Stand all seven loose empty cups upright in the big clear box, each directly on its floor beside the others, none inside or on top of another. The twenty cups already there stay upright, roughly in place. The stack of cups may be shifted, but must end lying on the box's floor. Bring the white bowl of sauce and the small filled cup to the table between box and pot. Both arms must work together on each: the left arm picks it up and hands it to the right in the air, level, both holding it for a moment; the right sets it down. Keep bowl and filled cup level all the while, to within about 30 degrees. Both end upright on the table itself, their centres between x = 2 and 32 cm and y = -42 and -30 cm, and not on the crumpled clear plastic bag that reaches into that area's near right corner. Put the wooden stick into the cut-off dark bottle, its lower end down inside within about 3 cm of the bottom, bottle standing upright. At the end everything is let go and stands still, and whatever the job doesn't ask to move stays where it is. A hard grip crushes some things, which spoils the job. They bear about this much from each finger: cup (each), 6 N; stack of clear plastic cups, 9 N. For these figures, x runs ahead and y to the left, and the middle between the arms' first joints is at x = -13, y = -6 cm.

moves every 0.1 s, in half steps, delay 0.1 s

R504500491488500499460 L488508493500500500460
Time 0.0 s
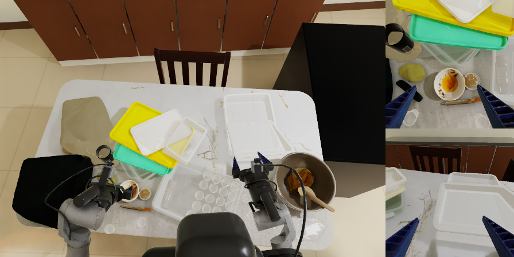C564 R551761342482528594598498520104e580751214 L418762312512581557598501478104e400742223

R508502483476500495460 L474514488500502500460
R517494468457498490462 L445532473498502499463e482476431
R523494450440498490481 L422546461498502499482e484470415
R531486423434498485493 L403558449497502500493
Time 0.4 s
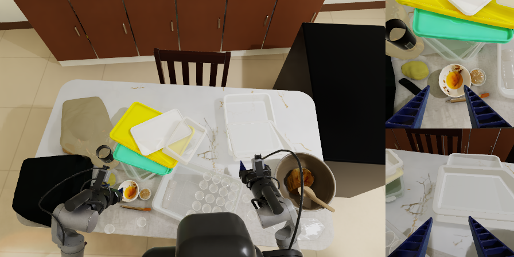C564 R554764334483557580598500520053e589748227 L408768307514581556597501474053e399739214

R533486400429496481500e568446642 L402558451
R536498379432496481500e604400608 L403556452497500498500
R539506374440498483500 L409552454497502498500
R531556403458498486500 L432538467
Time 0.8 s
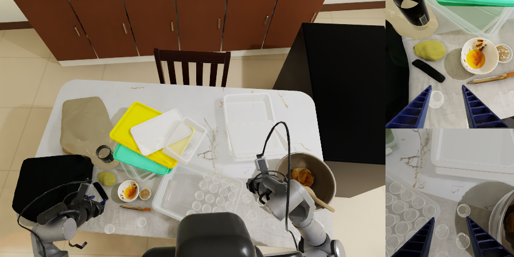C564 R560765309489590542598501522053e604736245 L389779298517582555595500470052e400737203

R520594437472498491500e532468467 L457524478
R505592456480498497500e527476468 L482510491
R507566480492500497500 L492504497
R502534494
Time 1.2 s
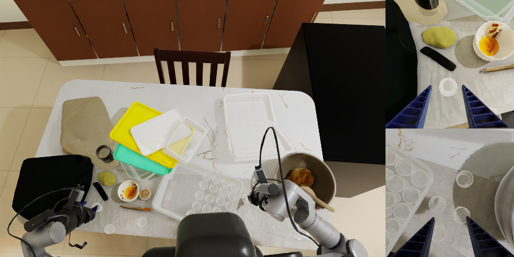C564 R563779302493595531597500523053e612728243 L384782295517582555596500471052e400736201

R499514494e506494499
Re505490504
hold
hold
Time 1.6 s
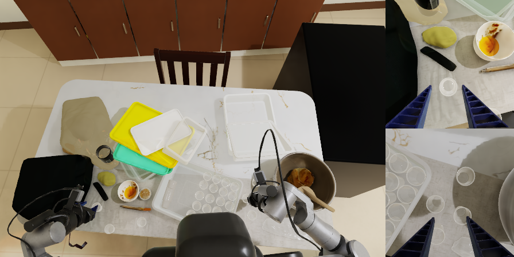C564 R563782301493595530597500523053e612727242 L384782295517582555596500471052e400736201

hold
R501504498500508500500
R504508498498518499500
R508518496497536500500e500494513
R512524497497552500500e501496516
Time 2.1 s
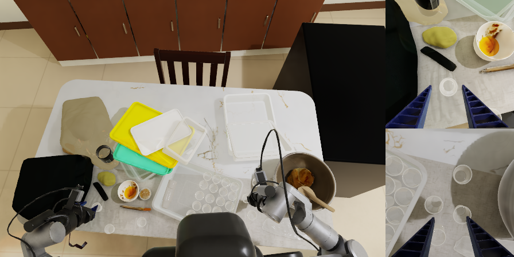C564 R563783301496595530599500512053e611728242 L384782295517582555596500472052e400736201

R518524496496558499500
R514524495497562500500
R514518495497562500500e487512518
R513512492496562502500e493502522
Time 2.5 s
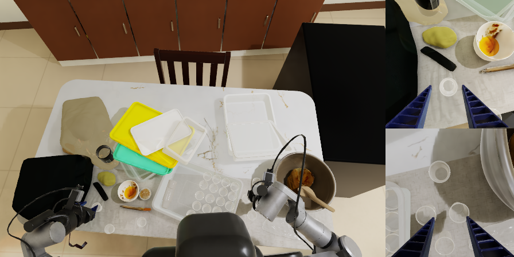C564 R567788300510596526592501461053e608731245 L384782295517582555596500472052e400736201

R518504496497560500500
R514500495497560500500
R511504498499548502500e505484524
R512510501500534500500
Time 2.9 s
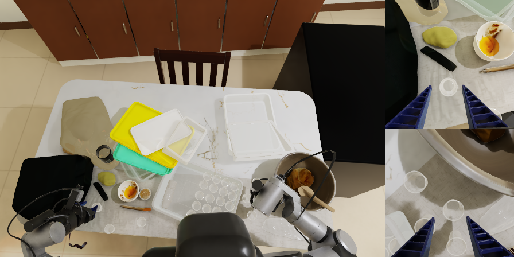C564 R569789299518597519570500429053e607732249 L384782295517582555596500472052e400736201

R506530499498518499500
R500548500e509490502
R500542497e516476505
R505526496
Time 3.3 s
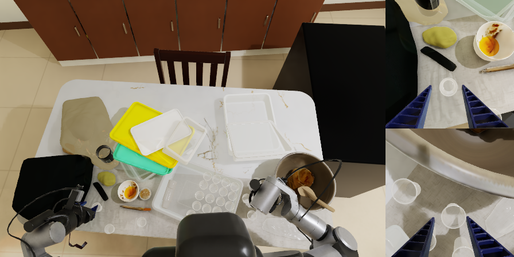C564 R570796299520597516562500421053e608730250 L384782295517582555596500472052e400736201

R501512498500498500482
R501504498500500500482e513478510
R501502498500500500490e513478510
hold
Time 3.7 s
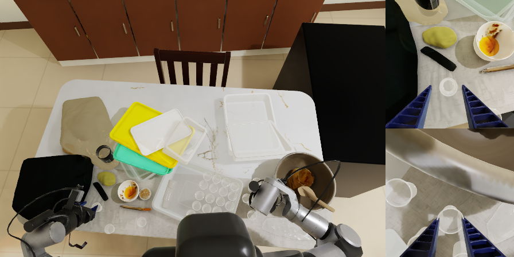C564 R570798299520597516562500421038e610727251 L384782295517582555596500472052e400736201

R497482500
R494462501500496500500
R463432510502480501500e503462550
R435412513503466500500e489458577
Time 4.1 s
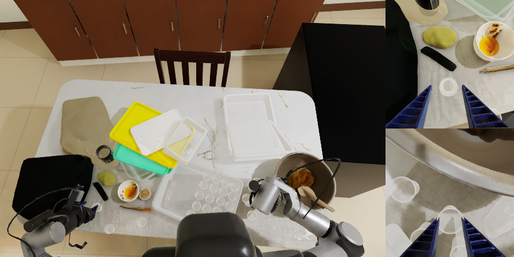C564 R569793298519597516564499424038e609725255 L384782295517582555596500472052e400736201

R403424519503452500500
R380446520502442501500
R371468518502438501500
R371478518501436498500e420480590
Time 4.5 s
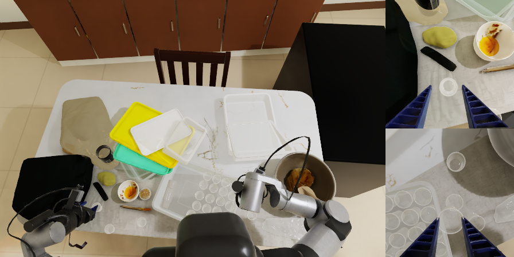C564 R544778302510597524590501457038e598721274 L384782295517582555596500472052e400736201

R371488518501436498500e414476581
R372494521501436498500
R371500518500438500500
R371502518500438500500
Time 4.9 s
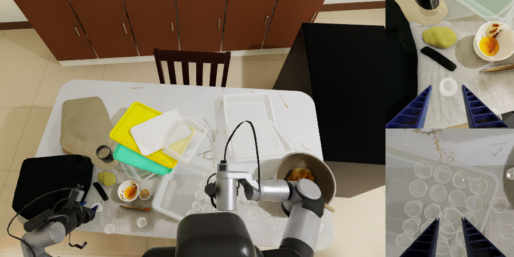C564 R516777306498597526600500505038e579718288 L384782295517582555596500472052e400736201

R374506518500438500500e411460545
R374510518500438500500e411454538
R383518522502442497500
R384526521501446498500
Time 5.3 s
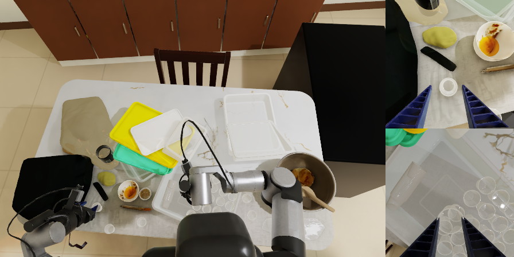C564 R489779309487597522586500551038e561713295 L384782295517582555596500472052e400736201

R424530515500464500500
R463532510500484500500
R489522504
R499508502
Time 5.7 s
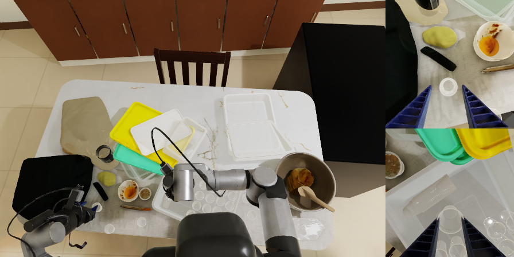C564 R477784311482596520576500566038e551713295 L384782295517582555596500472052e400736201

R503502502
R503502502
R503502502
R503502502
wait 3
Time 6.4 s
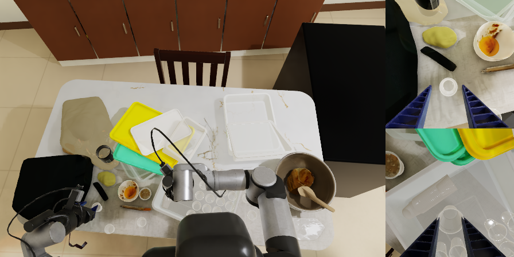C564 R478784311483596520576500565038e551714295 L384782295517582555596500472052e401737201

hold
R500508500500488500500 L501520498
R499516502500474500500 L502540497
R500532503500470497500 L505564496
R502546501500468497500 L504576498
R500548497500482500500 L505558496
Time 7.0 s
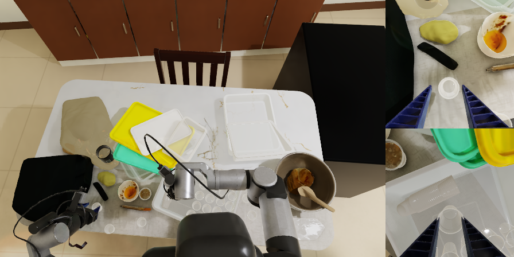C564 R477789312480597517562499578038e552714295 L384791295516582555596500472052e403739201

R501544496 L504534498
R500530497 L502514501500502500482
R500520497 L502506501500502500482
R498510499500500500508 L502502501500500500491
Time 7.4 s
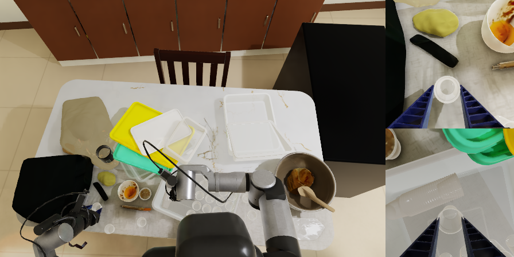C564 R478796312479596516559500581038e552717294 L384798294517582555596500471037e405741201

R500504497498500499508
R505484496500500500505 L504482501
R510466493 L506464502
R549452482500500500500 L527430510
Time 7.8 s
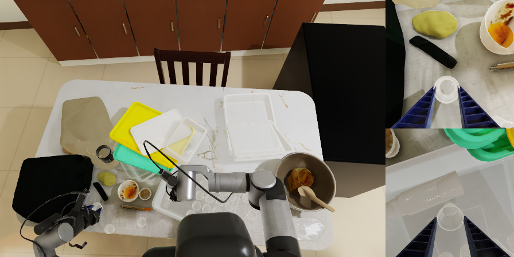C564 R479795311480597515559500581045e554717294 L385796294517582555596499472037e405740201

R583446470498502499500 L552410517500502503500
R607462461497502498500 L581416529502506504500
R614476455497502498500 L600434533500506503500
R621488453497502498508 L620454537502506501500
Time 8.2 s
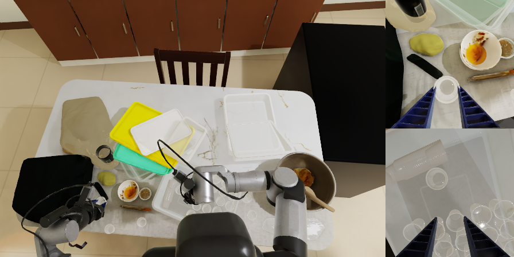C564 R501786304482597514562500579045e574713292 L400779299517582554596499471037e403740204

R619492452498502499508e612496454 L624464538502506501500
R619496452497504498500e611494443 L628476539502508501500
R619498452 L630482540502508501500
R621498453497504498500 L631490539501506498500
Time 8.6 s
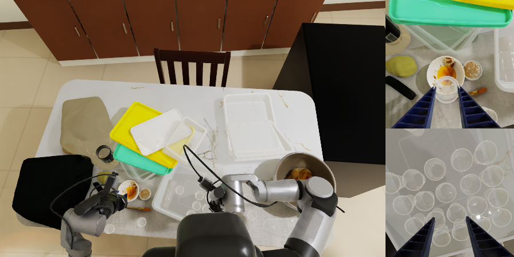C564 R523785297484598513563500577052e594709283 L422774306517582554595500470037e403743213

R621500453498504496500 L631492539501506498500e509512584
R616500455498504496500 L632496537501506498500e511506591
R614500455 L628500536502508501500
R582500467498502499500 L629504535500508500500
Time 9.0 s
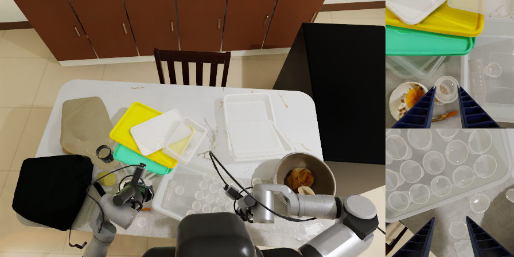C564 R548785288486598513566499576052e614698267 L448773315519582554595500468037e407746231

R552500477497504498500 L628506536500506500500
R521500488 L628512536e558500589
R505500496 L626516535499506502500e559492585
L615528534500506503500
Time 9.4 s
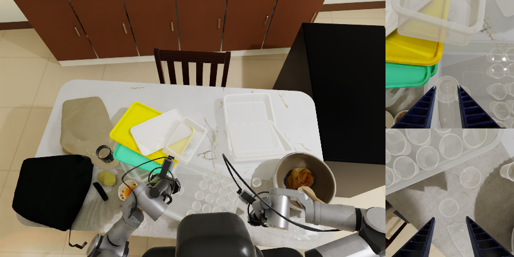C564 R558785284488599512567500574052e619689258 L474775322520582554594500465037e420749248

L610538533
L570544517497504500500
L534540508e502492514
L508524503e490492510
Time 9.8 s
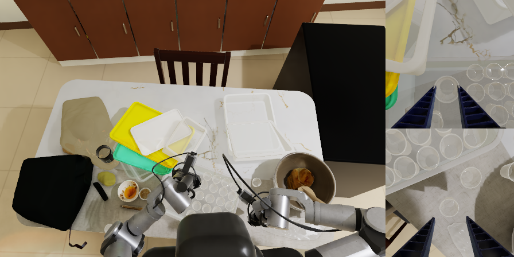C564 R558785284487599512567500574052e619689258 L493783328522582553593499463037e431749257

L500508500
hold
hold
R500514500500488500500 L497516500502496501500
R498526499500476500500 L496530499502494501500
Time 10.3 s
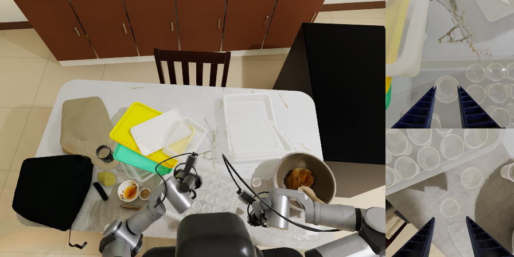C564 R557786284487598511563499577052e619690258 L493785329521581554593500464037e431749257

R501548496500478500500 L496546495
R502562497500480500500 L500548497498498499500
R502550494497490500500 L498542496e489500494
R502532497 L498534496e490498500
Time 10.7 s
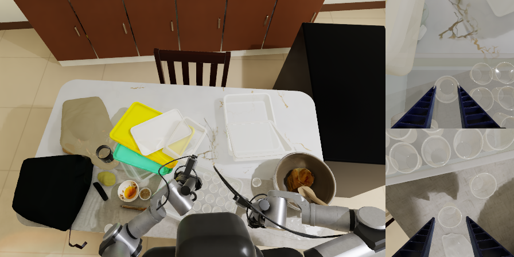C564 R557795284485598510552499585052e619695258 L493793328520582554594500465037e430750254

R503516500500502500483 L497520500
R501506498498502499483 L497512500
R500502500500500500491 L498508499500498500508
L498506499499498502508
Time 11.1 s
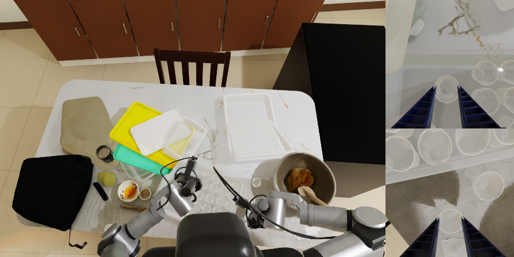C564 R557798283485598509552500585037e619697259 L493796328520582554594500465038e429750254

R500482500 L492484494499500502505
R498464499 L487462490
R476430509500504500500 L449446471490496503500
R455406514500506500500 L413444447481492506500e444476505
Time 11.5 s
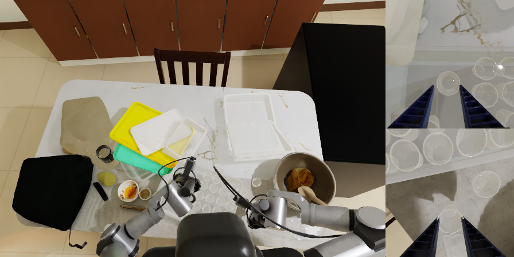C564 R557793283486599508553501585037e618695260 L489793325518584552594500466044e426749254

R420412527504508501500 L390458440478492509500e428470499
R397428530504510501500 L387474435476492509500
R380448530503510502500e409568601 L382488431474490508508
R378466533504514501500e387562600 L382494431478490506508e410458463
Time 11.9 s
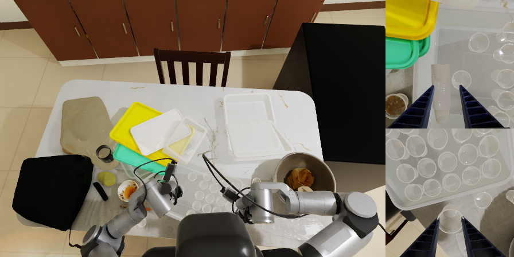C564 R537776287487599510561500579037e605699276 L464786310510594534596500472048e411742251

R373482529502514501500 L381496428486490505500e395446436
R377490530502514501500 L380496430493492502500
R376498529500516500500 L383498427503492500500
R377502530500516500500e370494550 L380498427511490498500
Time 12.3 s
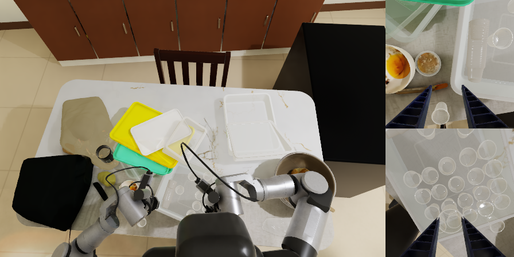C564 R514773292487598512569500572037e583708291 L443785297507596528597500477051e395733236

R379508531501516498500e375484536 L382500421517490498500e445388301
R379514531501516498500 L378500423522490497500e487378288
R387528527500516500500 L379500419521490498500
R397542527501516498500 L371500415520488500500e568400321
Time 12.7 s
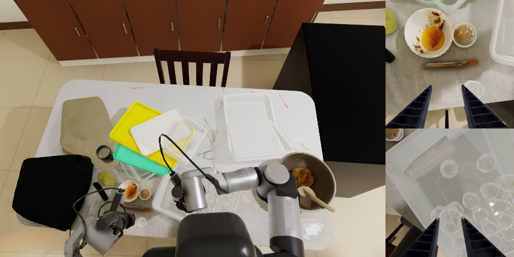C564 R488776297489599513577501564037e557708297 L420785283509590542598499482051e387714200

R437544517501510498500 L395502433512488501500
R473540510e471500496 L428504456503490502500
R495524506e492494501 L469500482
R498506503 L489500492
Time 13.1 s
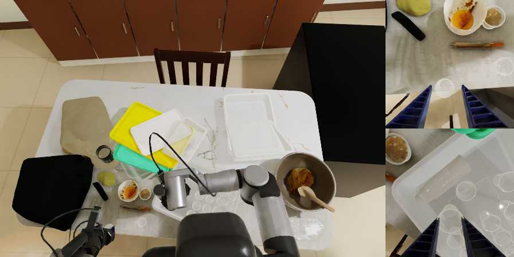C564 R476785300490599514580500560037e545710296 L402785272506587550599500488051e396701178

hold
hold
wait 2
R502514501500502500500 L500516500507500498500
R502530501 L501534498514500498500
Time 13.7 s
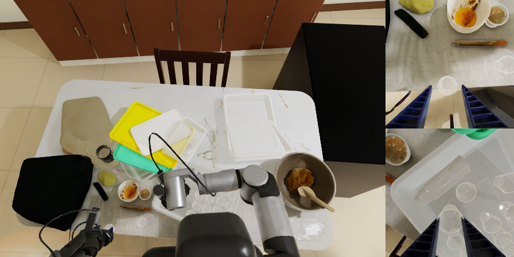C564 R476785301490598514580500559037e544710295 L402785273506585552599500487051e397702176

R503544500 L497556490510498497500
R501550498 L500562493507498498500
R503542500 L498546499
R503532500 L501530498
